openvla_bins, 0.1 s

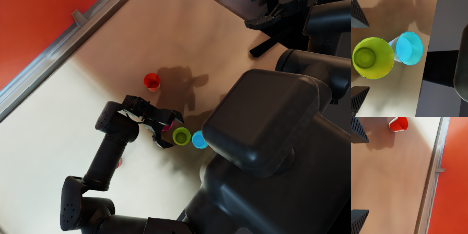R 251 -387 647, -78 -9 62, 26 -95 19, 108. L 11 74 750, 58 42 70, -42 89 -19, 99. Camera 824, 0 -21 -98

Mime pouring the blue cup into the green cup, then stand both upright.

128 128 128 128 128 128 255 130 130 131 128 128 128 234
